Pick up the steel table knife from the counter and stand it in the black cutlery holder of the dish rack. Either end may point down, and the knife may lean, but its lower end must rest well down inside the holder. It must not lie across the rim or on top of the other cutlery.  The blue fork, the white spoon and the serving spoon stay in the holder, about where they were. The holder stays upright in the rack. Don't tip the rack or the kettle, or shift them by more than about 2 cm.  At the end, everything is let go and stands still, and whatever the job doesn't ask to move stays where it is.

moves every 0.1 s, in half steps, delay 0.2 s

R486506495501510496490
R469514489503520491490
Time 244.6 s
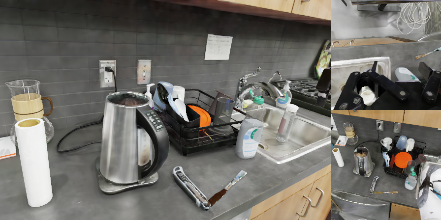C521 R621552398485598484413480455088e649461292

R450522477504532484483
R435524466507542481491
R431524454507548484484
R431522445510552487491
R433520439508554491483
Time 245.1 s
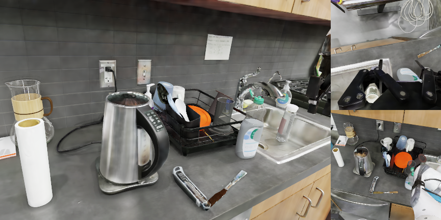C521 R610557393493599486404490473063e648462289

R436520437510556493490
R436522439507558496484
R436526442507558496491
R434532454506558497494
R431536462504558498500
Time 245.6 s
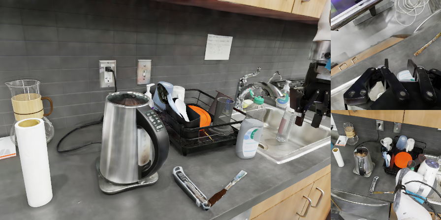C521 R597561382495599489400496506040e646464283

R429542476501558499500
R426548488499558499500
R424554502497556500500
R422560512494554500500
R440552514493542502500
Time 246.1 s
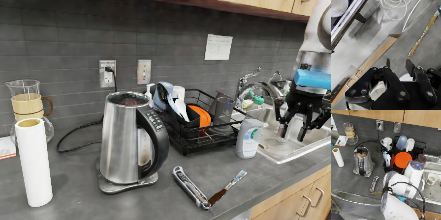C521 R583569378493599492408497539040e642463284

R440556520490538502500
R438554527490538502500
R434552531492538503500
R441552530492532503500
R451548528493524502500
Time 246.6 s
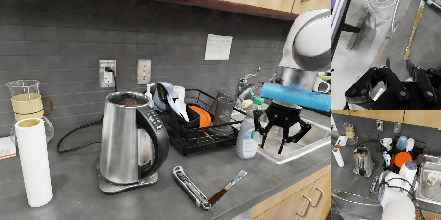C521 R574579380491599490419498558040e635459295

R462542525493520502500
R468534522494516503500
R471526519496514502500
R475520518497512503500
R476516516499510501500
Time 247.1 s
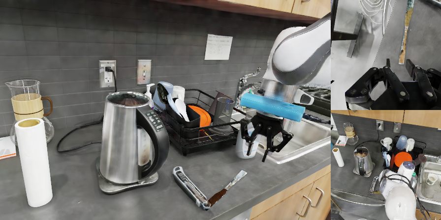C521 R569587382490599488424500565040e630457305

R478516515497510503500
R478514515497510503500
R481514515497510503500
R482510513499508501500
R485504513500508503500
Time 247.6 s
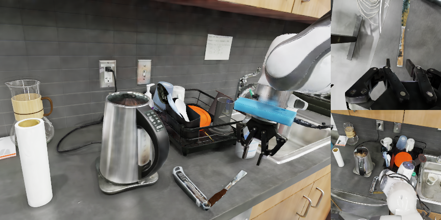C521 R567590383489599487427500568040e627457310

R486500512500506503500
R488498510
R489496509
R489496509
R492498509
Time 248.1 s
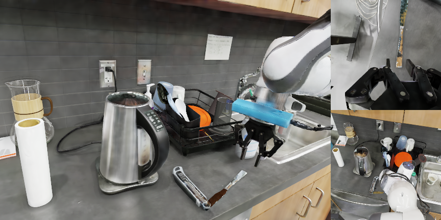C521 R566591384488599487428500569040e626457312

R494500506
R497502503
hold
hold
hold
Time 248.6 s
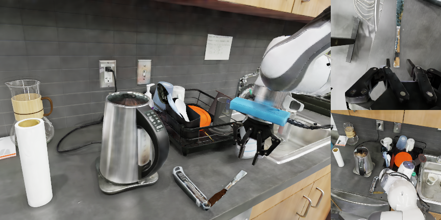C521 R565591385487598487429500570040e626457312

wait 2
R497502497
R493506496
R489510495
R491510495
R490512493
R489514495
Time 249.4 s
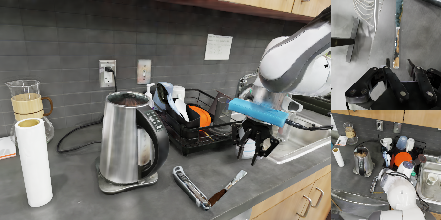C521 R564592384487598488429500570040e625457313

R487514493
R489512495
R489514495
R489514495
R487516493
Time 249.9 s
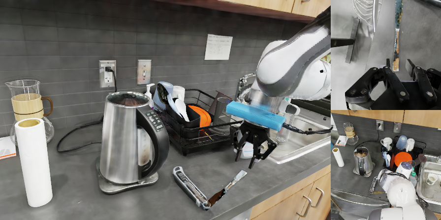C521 R563594384488598488429500570040e624457315

R489514495
R490514493
R491516495
R491518495
R493516496
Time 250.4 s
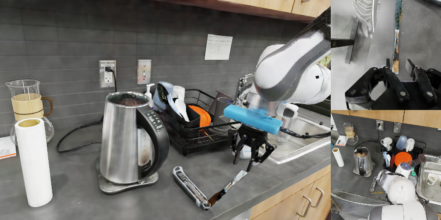C521 R562597383487598488429500570040e623457318

R494516494
R494518494
R494518494
R496520496
R497522494
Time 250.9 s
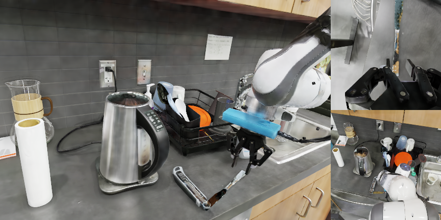C521 R561599383487598488429500570040e621458320

R497522494
R497522494
R497522494
R498522493
R498522493
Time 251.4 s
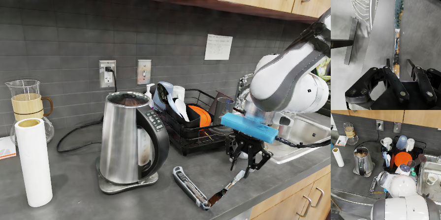C521 R561603384487598488429500571040e620458323

R498522493
R498522493
R498522493
R500522494
R500500500500500500500
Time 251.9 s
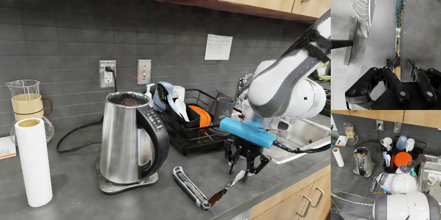C521 R561606384487598488430500571040e619459326

hold
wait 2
R500500500500500500460
R500500500500500500460
R501500499500500500464
R504498496500500500474
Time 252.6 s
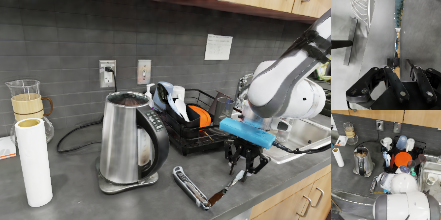C521 R561605384487598488430500571022e619459327

R504498496500500500483
R504498496500500500485
R504498496500498500486
R504498496500498500486
R504498496
R504498496
R504498496
R504498496
R504498496
R504498496
R504498496
R504498496
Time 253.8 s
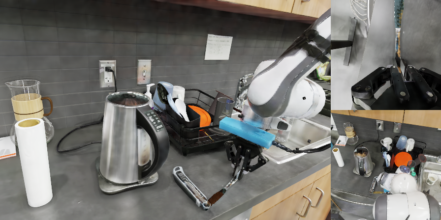C521 R561605384487598488430500571015e619459326

R503498497
hold
hold
hold
hold
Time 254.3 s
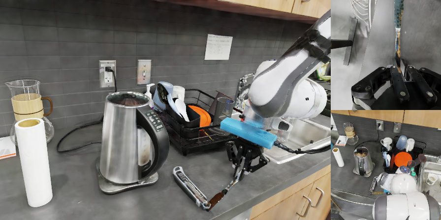C521 R561605383487598488430500571015e619458326

hold
R511496503
R521496504
R537492505
R548490507
R547458503504498496490
R541426500508496494490
R525386494521488490490
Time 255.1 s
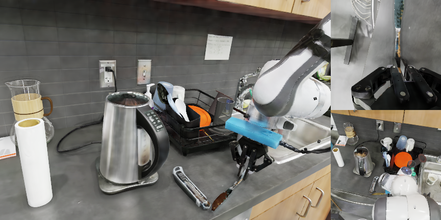C521 R566603384487598488429499571015e623458318

R518358490531482485490
R512342484539478482490
R507336479545478479490
R504340482548476479490
R502346486550476479490
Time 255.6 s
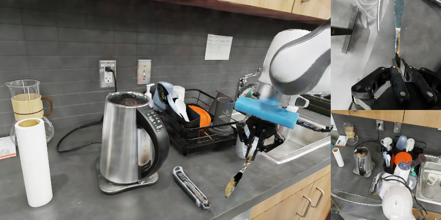C521 R566578382494600504419493558015e632460296

R498354496550476482490
R493360504550476482490
R482364516548474482490
R471364525548474482490
R457370542545472482490
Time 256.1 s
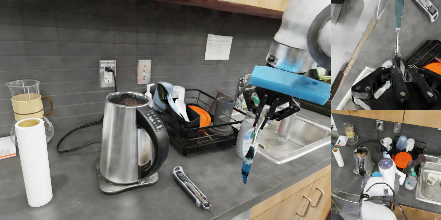C521 R563552380499594533409486539015e641468273

R445374555543470478490
R430384577542470476490
R415392598542472476490
R411414606538476481490
R408434606531478482490
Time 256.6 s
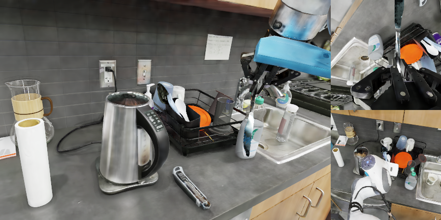C521 R556532387501583556403488520015e641472267

R412450598525480485490
R424464583518484490490
R413452586524480492490
R401436596532476492490
R414446579527480495490
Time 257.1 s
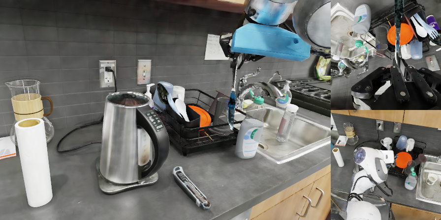C521 R544521401501570571400495506015e629468272

R436466558516486498490
R456484535507492501490
R465490525504494501490
R469492521503496503490
R469494521
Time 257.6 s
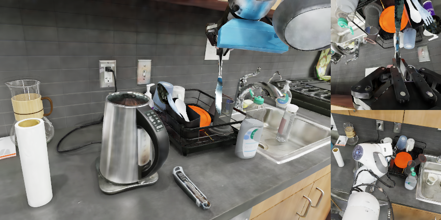C521 R538516407498564576400497501015e623467275

R475496520
R482500516
R489500509
R496500502
hold
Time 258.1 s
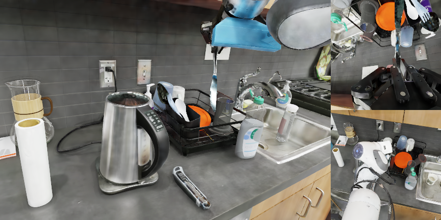C521 R534516410496564577400496499015e622466278

R503498494
R504500496
R504500496
R506498497
R506498497
R506498497
R506498497
R506500497
R506502497
R506504497
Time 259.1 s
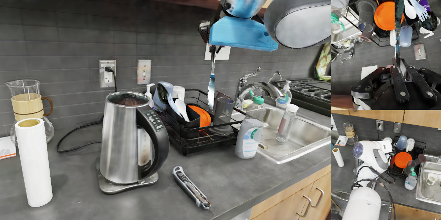C521 R534515410496563577400495499015e621465278

R506504497
R504504498
R504502498
hold
hold
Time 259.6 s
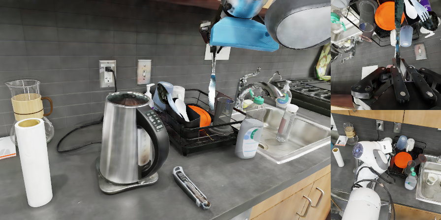C521 R534515410496563577400496499015e621466278

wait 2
R482478516506496500490
R467458532511492500490
R445454555521486501490
R428460573527482504490
R424476574526482505490
R423478575527480506490
R421468574530476509490
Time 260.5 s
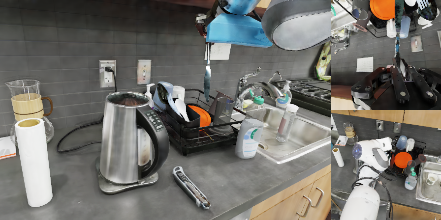C521 R528509416491553584400496491015e616466279

R424462568531476511490
R431460564531476511490
R439468555530478509490
R445474547530480509490
R454506537527486506490
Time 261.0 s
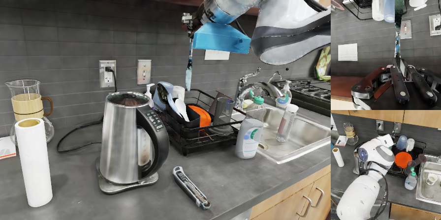C521 R517505427475537590403494476015e601470283

R460534528523490505490
R471560519517494502490
R481574515511498503490
R492578512506500503490
R496578510503500503490
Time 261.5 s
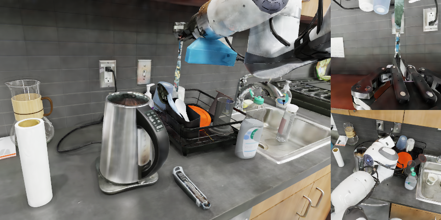C521 R511513432467528590406494468015e583481283

R496576513497500503490
R495576514494500503490
R493570519492500503490
R491562519489498503490
R491550519490498504490
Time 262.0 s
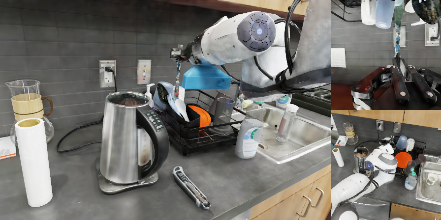C521 R512530433470531590405496469015e573491282

R489530514492496506490
R485522513490496507490
R483518512490496507490
R480518509490496507490
R479516510489496506490
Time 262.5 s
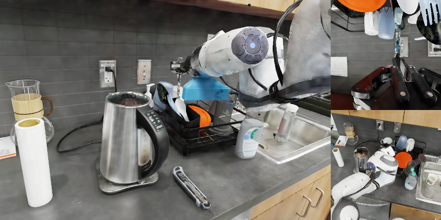C521 R513538435471535589404496471015e571492285

R479514510489496506490
R478512512489496506490
R478510512489496506490
R476508513490494504490
R476502510493494504490
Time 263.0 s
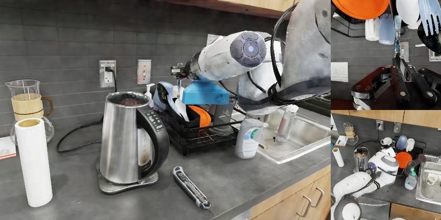C521 R513543435471539588404495471015e571491287

R476496510494494503490
R476492508496494504490
R476490508496494504490
R476490508497494503490
R476490508497494503490
R479490508497494503490
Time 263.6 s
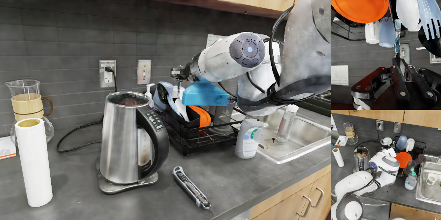C521 R513544436471540587405493471015e571489290

R486492506
R492496503
R496500499
R498502496
R501504496
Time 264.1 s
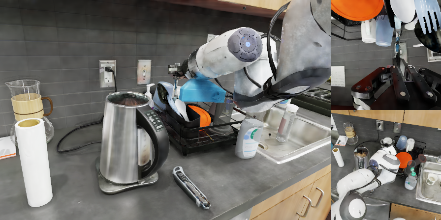C521 R510542437468541586405491469015e572487292

R501504496
R503502497
hold
R504500498
R504500498
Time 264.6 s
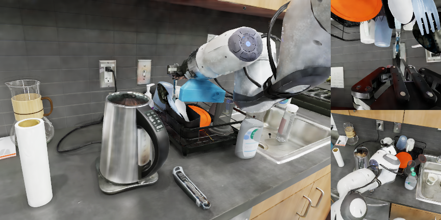C521 R510543437468541585405491469015e572487292

R504500498
R504500498
R504500498
R504500498
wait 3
R501496501
R501496501
hold
hold
